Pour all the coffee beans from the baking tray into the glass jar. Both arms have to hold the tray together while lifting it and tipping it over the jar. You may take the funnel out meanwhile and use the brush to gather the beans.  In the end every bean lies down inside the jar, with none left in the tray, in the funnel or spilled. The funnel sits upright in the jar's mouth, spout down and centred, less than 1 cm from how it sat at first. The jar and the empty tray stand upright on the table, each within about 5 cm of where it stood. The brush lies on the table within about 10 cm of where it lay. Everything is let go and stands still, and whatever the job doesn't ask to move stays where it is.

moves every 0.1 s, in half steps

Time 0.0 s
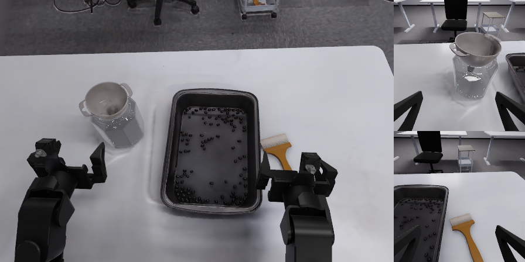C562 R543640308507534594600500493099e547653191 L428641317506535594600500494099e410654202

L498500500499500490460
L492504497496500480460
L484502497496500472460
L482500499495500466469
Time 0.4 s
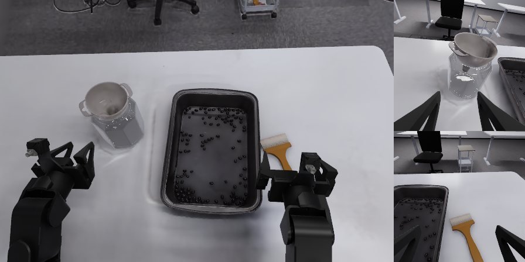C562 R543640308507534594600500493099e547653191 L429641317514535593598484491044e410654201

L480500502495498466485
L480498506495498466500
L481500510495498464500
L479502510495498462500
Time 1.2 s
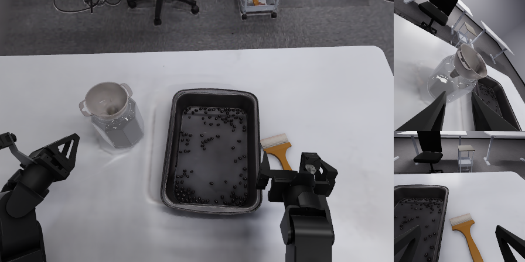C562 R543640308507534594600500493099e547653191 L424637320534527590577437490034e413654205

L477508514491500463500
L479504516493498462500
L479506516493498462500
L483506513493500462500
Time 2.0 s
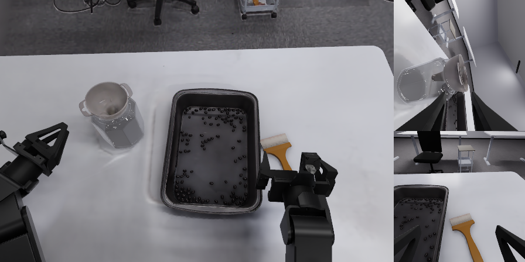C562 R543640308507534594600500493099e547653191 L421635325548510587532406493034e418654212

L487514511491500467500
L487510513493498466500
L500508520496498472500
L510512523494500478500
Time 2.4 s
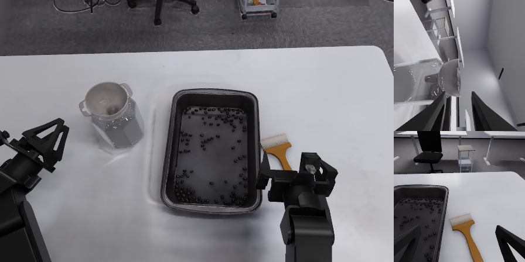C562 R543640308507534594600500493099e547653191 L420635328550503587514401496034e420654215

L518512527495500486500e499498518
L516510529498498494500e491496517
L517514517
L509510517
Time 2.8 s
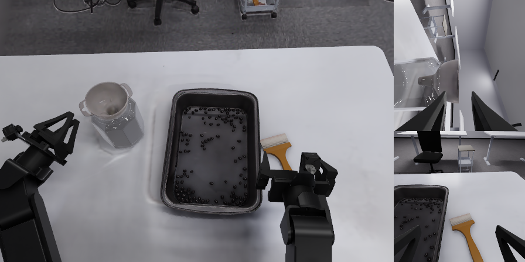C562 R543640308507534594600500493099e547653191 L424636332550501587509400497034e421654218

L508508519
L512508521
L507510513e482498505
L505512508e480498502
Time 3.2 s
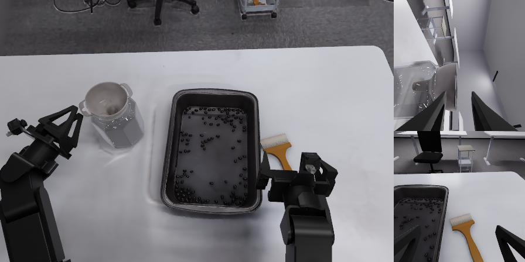C562 R543640308507534594600500493099e547653191 L426635336549500587508400495034e421653220

L504514506
L499514510
L503516512
L505510514
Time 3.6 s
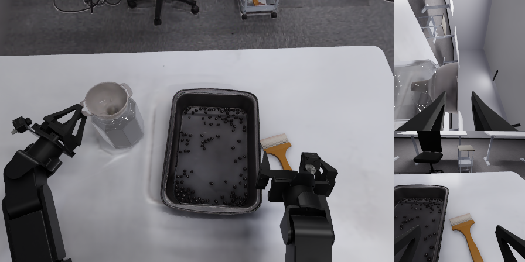C562 R543640308507534594600500493099e547653191 L428636337550501587508400496034e420653221

L501508508
L498508504e484498501
L496510500e484498497
L496512498
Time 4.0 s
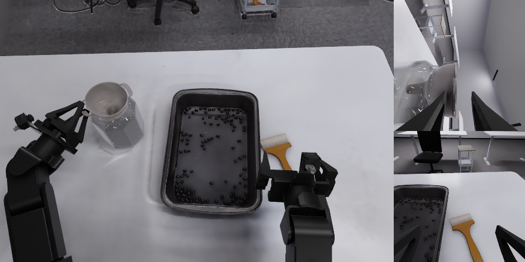C562 R543640308507534594600500493099e547653191 L429635338550500587508400495034e419653222

L490514499
L492514499
L492510499
L494506498
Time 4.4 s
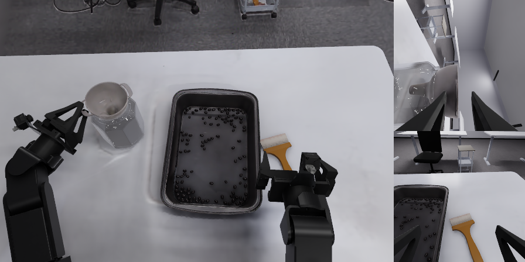C562 R543640308507534594600500493099e547653191 L428636338550501587509400496034e418653222

L496502498
L498502500
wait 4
L500500500500500500467
L500500500500502500467
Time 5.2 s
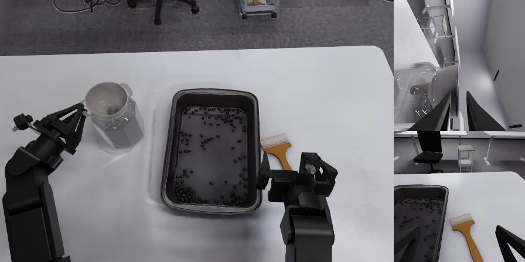C562 R543640308507534594600500493099e547653191 L428636339550501587509400497011e418653222

L500500500500500500480
hold
hold
L504498500
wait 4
L500468500
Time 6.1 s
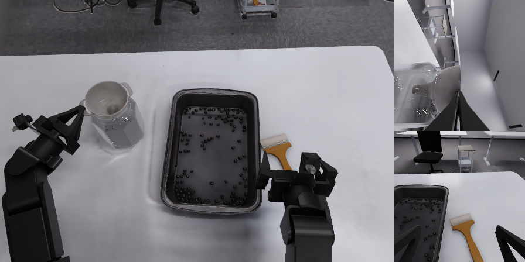C562 R543640308507534594600500493099e547653191 L427636339549502587508400498001e417653223

L500440500
L492400499504502506500
L484374503507502507500
L456388506504502520500
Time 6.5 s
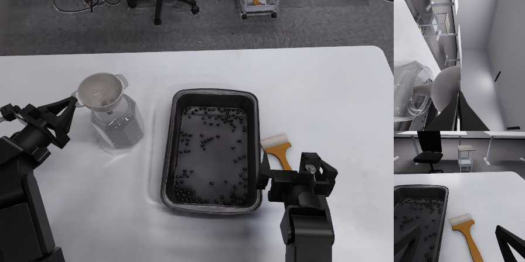C562 R543640308507534594600500493099e547653191 L426624338551507586509400503001e414651228

L438422505498504528500
L428456506491504535500
L430466508487504535500
L442466507489508535500
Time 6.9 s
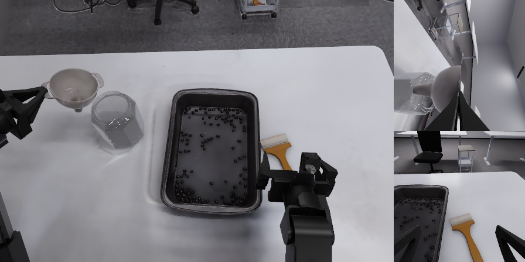C562 R543640308507534594600500493099e547653191 L415618339551524583528404510001e398645234

L445472510489508535500
L445494512485506535500
L445510514483504535500
L447532512481504534500
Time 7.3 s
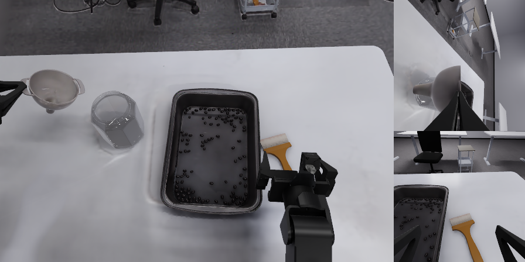C562 R543640308507534594600500493099e547653191 L403616340546546576553417517001e380633239

L451542512481506534500
L457560513481506534500
L463568513480504532500
L477550508485502519500
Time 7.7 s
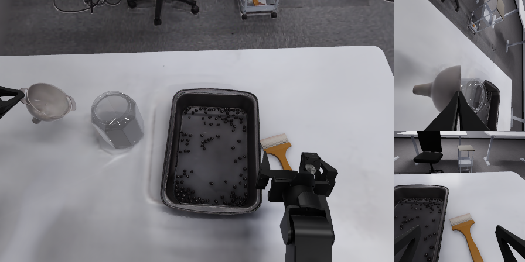C562 R543640308507534594600500493099e547653191 L397626342538562568569432523001e372627240

L485550507489502515500
L485558509491502519500
L483572507487502519500
L488574505489502515500
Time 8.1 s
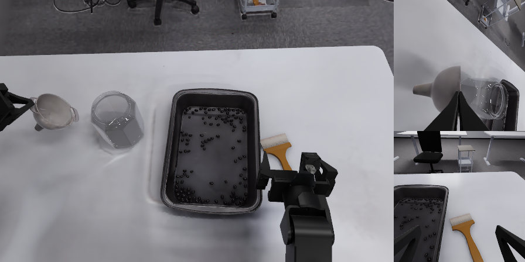C562 R543640308507534594600500493099e547653191 L396638343532571563578442525001e371626240

L490568503493500511500
L494560498495500506500
L498552498494500504500
L498546494492500505500
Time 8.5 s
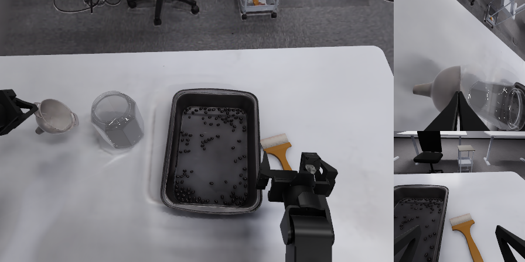C562 R543640308507534594600500493099e547653191 L393645345528573562581447526001e371626240

L504540496
L506534498
L506534496
L504534496
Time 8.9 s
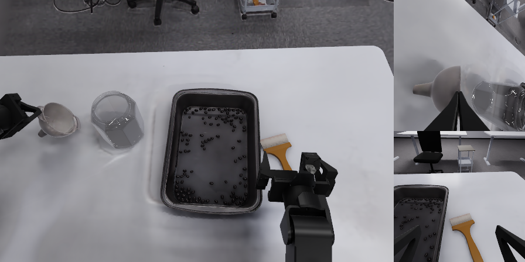C562 R543640308507534594600500493099e547653191 L393649345528574562581448526001e372627240

L504530496
L506530496
L506530496
L506526496
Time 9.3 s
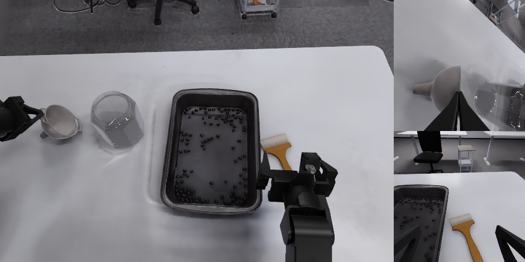C562 R543640308507534594600500493099e547653191 L393652345527574561581448526001e373627239

L505520494
L506514496
L506512496
L506512498
L506512498
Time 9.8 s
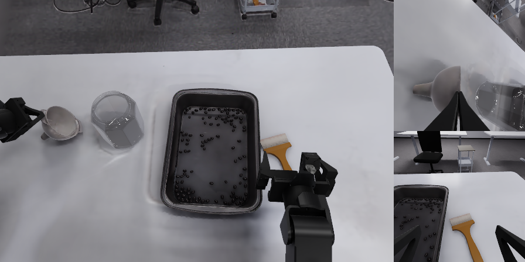C562 R543640308507534594600500493099e547653191 L393653345528574561581448526001e373628239

L506510498
L502506498
hold
hold
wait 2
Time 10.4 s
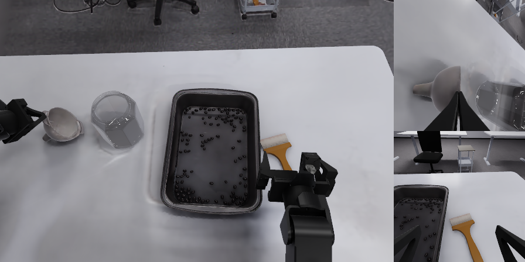C562 R543640308507534594600500493099e547653191 L394654344528575561581448527001e373628239

R500500500500500500460 L500500500500500500540
R500500500500500500460 L500500500500500500540
R500500500500500500460 L500500500500500500530
R500500500500500500478 L500500500500500500510
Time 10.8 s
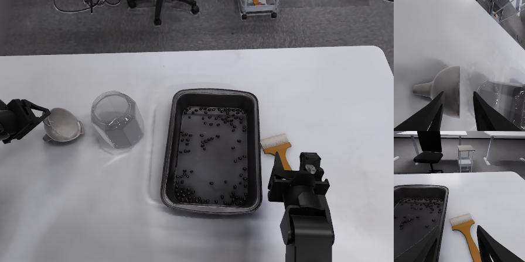C562 R543640308507534594600500493046e547653191 L394654344528575561581448527039e373628239

R500500500500500500494
hold
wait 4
L493484489
L488468477
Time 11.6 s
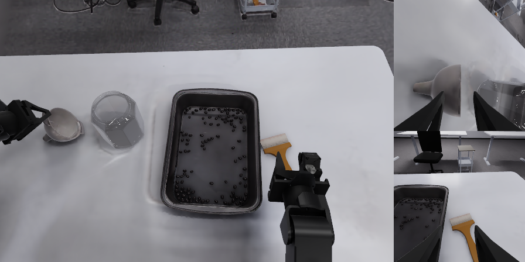C562 R543640308507534594600500493043e547653191 L394654344528575560581448527039e373628239

L485448461
L484428455506502504500
L511438457509506507500
L545460462507510509500
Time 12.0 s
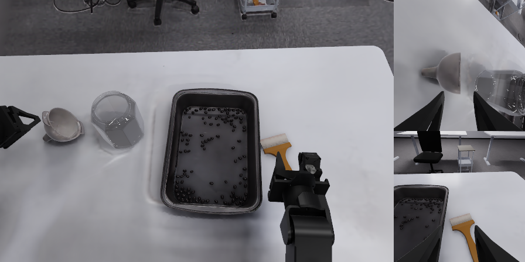C562 R543640308507534594600500493043e547653191 L394647334527576559582450527039e369628233

L569476462505514508500
L584484469502516506500
L584488475502514506500
L589486479502514506500
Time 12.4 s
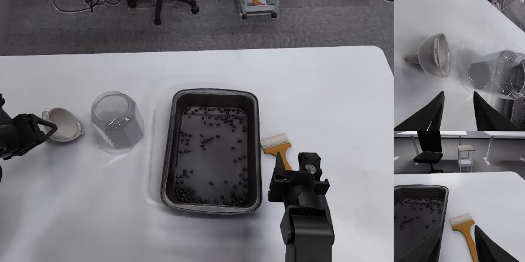C562 R543640308507534594600500493043e547653191 L407647328527578556587455522039e371630232

L561484487504510504500
L562482493504510502500
L566484495502508504500
L588486493502512504500
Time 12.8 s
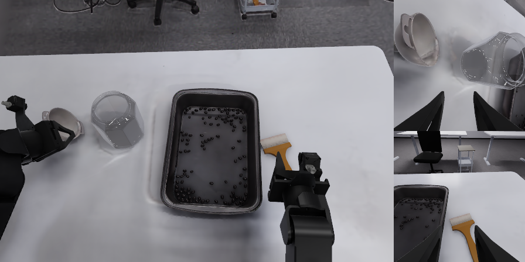C562 R543640308507534594600500493043e547653191 L415649325526581553589459519039e374631234

L568478499506512502500
R494500498492500505500 L562476501506510502500
R490500497485498509500 L562480499502508506500
R486492499487498511500 L586478499502514504500e522490548
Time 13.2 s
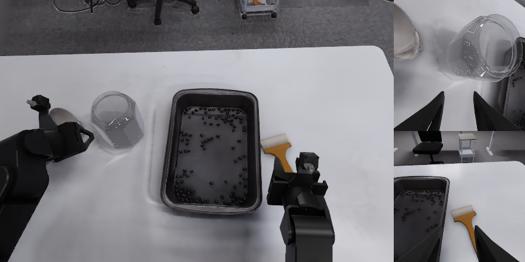C562 R543644306505544590600502493043e546653191 L429649324526582551592462514039e379632239

R490478505496500506500 L568476501506512502500e513488537
R482484505495498510500 L558480501506510504500
R474498500487498513500 L562484501502508504500
R474498500487498513500 L586482501502512504500
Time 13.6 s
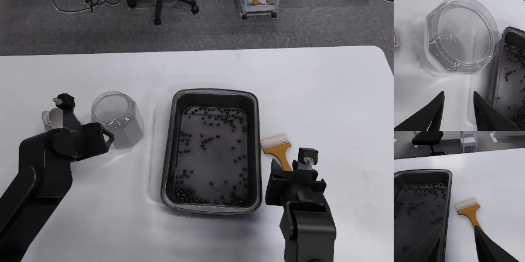C562 R541645305502553585600507493043e546653193 L442648323526583550593465508039e383631246

R480490504495498510500 L563482505504510502500
R480502504495498510500 L555486508502508502500e519482543
R476516502489498513500 L559492511500508506500e524478550
R472526500485498513500 L573488514501512508500
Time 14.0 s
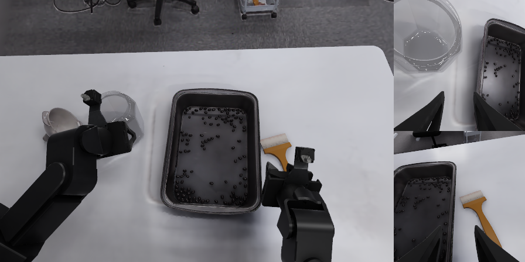C562 R538647304498559581599512493043e544654195 L454647324527583549595468502039e389630253

R478518504491500509500 L551492512502506504500
R480522506493498509500 L553504514500506502500
R476532504489498511500 L552512522500506506500
R476542502485498511500 L566512527501508508500e548480548
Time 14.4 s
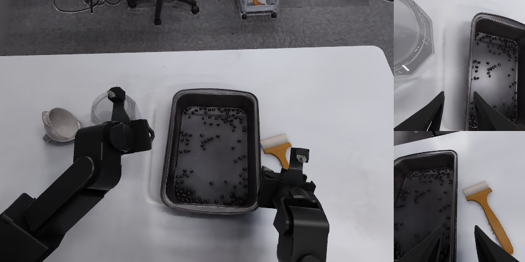C562 R536653303495565576598517492043e542654195 L465650326526584547596471498039e397629259

R478528506491498509500 L552504518500508504500e531480540
R480528506493498509500 L534520523498506504500
R478534506491498511500 L527538532498504506500
R478544504487498511500 L537554535496506506500
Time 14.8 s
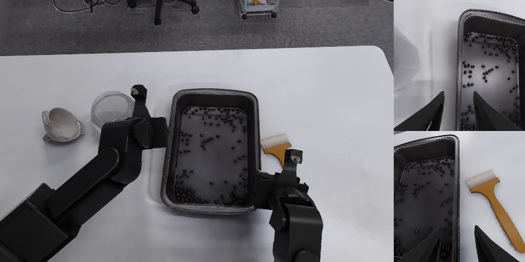C562 R534660303491569571597521492043e541654195 L473655330526585546596475493039e403628263

R482528505491498507500 L534530521498506502500
R487526507496500504500e502500506 L510534521
R485526509e504500504 L496538526
R482534505496496504500 L490550523
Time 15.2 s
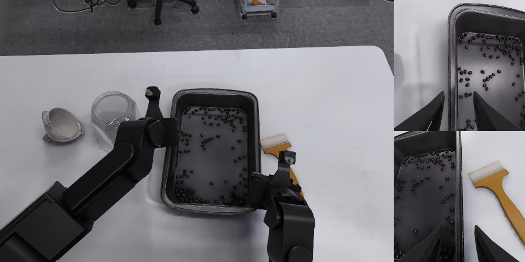C562 R531665304489571570597524491043e541654195 L477663334526585546597476490039e408629264

R488534501494498502500 L498540520
R494526498 L501528512
R492524499 L498526506
R492522499 L496522502
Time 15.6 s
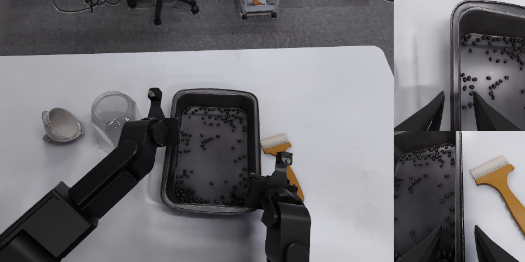C562 R531668304489571569597524491043e541654195 L477668337525585546597476490039e410630264

R492526497 L498522500
R492524497 L500518500
R492526495 L500516500
R489526493 L498516502
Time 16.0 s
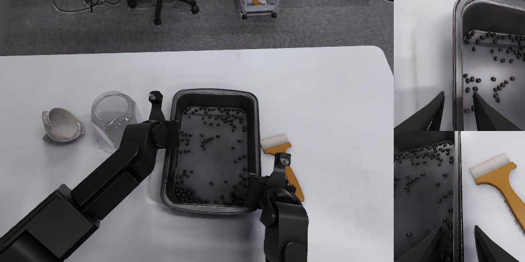C562 R531670305489571570597524491043e541654195 L477671337525585546597476490039e410631263

R489526493 L498516500
R489524491 L500512500
R491520491 L500506500
R491516491e505500494
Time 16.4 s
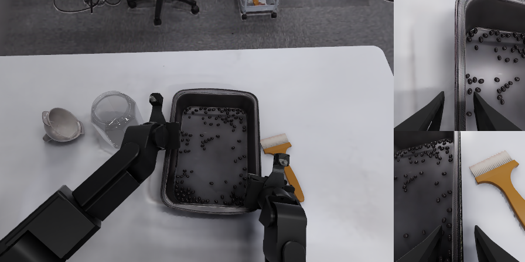C562 R530672305489571570597524491043e541654195 L476673337525585546597476491039e411631263

R491514491e505500494
R491514491
R497514490
R497512492
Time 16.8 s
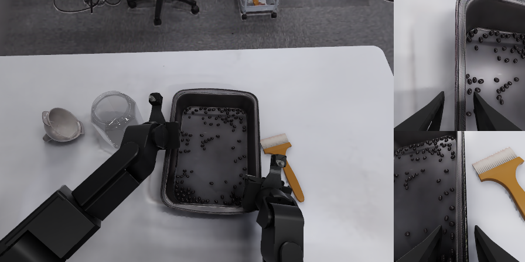C562 R529673304488572569597524491043e541654195 L476673337526585546597476491039e411631263

R500508494
R500502498
hold
hold
R500502498500498500460 L500500500500500502461
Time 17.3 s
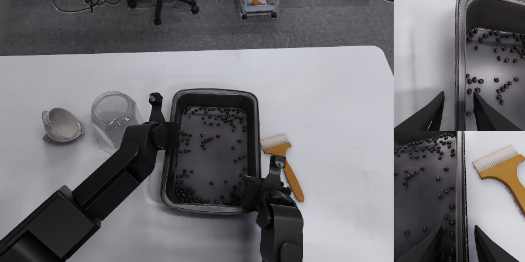C562 R529673304488572569597524491036e541654195 L477673337526585546597476491032e411631263

R500502498500498500460 L500500500500500502461
R502500500500500500472 L500500500500500502475
R504504498498500500488 L498500502500500502489
R502504498498498500488 L498498502500500502490
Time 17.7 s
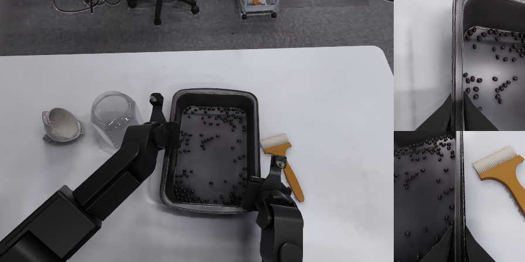C562 R529673304488571569596525491013e541654195 L477673337526585545596475491012e411631263

R502504500498498500488 L496498502500500502490
R502504500
R502504498
R502504500
R502504500
R502494498500500498490 L496492502502500500490
R502484498502500496490 L496482500504500498490
R498458502504498494490 L495458506506500496490
R495434508505496494490 L497436510507500493490
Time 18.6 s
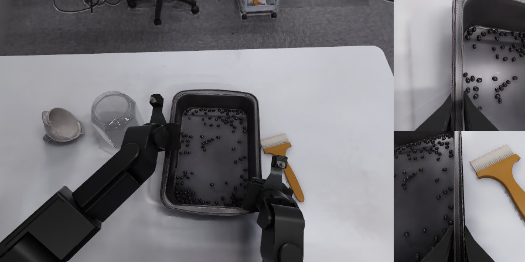C562 R529671303490573567597523489012e541654196 L477673335527586544596474492012e411631262

R490400531513494491490 L492406523513498491490
R490374551519490488490 L487380539519494486490
R482356576525486486490 L476364556523490484490
R479352586527484484490 L471362561525488484490
